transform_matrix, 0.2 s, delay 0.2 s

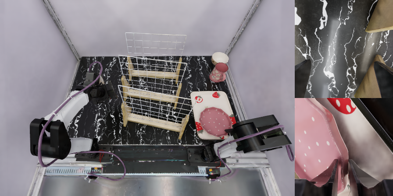R 135 -450 22, 67 17 -72, -56 -52 -65, 14. L 292 252 97, 52 -13 -84, 21 -94 27, 88. Camera -142 -5 854, 51 3 -86, 4 -100 -1
right matrix: 0.482 -0.559 0.675 0.135 -0.838 -0.519 0.168 -0.450 0.256 -0.647 -0.719 0.022; gripper: 0.014
left matrix: 0.827 0.213 0.521 0.292 0.321 -0.939 -0.125 0.252 0.462 0.271 -0.844 0.097; gripper: 0.088

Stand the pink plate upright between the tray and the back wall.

right matrix: 0.518 -0.634 0.574 0.134 -0.809 -0.582 0.086 -0.448 0.280 -0.509 -0.814 0.043; gripper: 0.000
left matrix: 0.826 0.213 0.522 0.293 0.321 -0.939 -0.125 0.252 0.463 0.271 -0.844 0.097
